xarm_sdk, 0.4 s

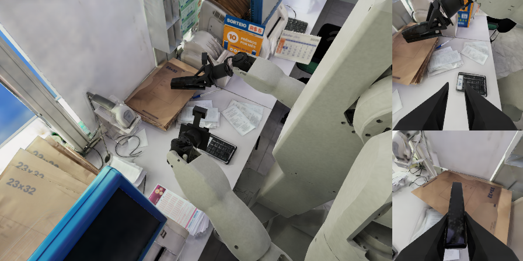R 538 -165 149, 77 44 -46, 48 -87 -1, 30. L 383 59 176, 12 -78 -62, -99 -15 1, 31. Camera 189 415 843, 27 -44 -86, -86 -51 -1
right.set_servo_cartesian([537.8, -164.7, 149.2, -178.3, -62.6, 27.4])
right.set_gripper_position(285)
left.set_servo_cartesian([383.1, 59.1, 175.9, 179.4, -51.6, -80.7])
left.set_gripper_position(288)

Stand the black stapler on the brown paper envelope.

right.set_servo_cartesian([586.4, -141.2, 146.2, -178.4, -63.1, 27.3])
right.set_gripper_position(0)
left.set_servo_cartesian([383.9, 62.1, 175.7, 179.6, -51.1, -81.0])
left.set_gripper_position(299)
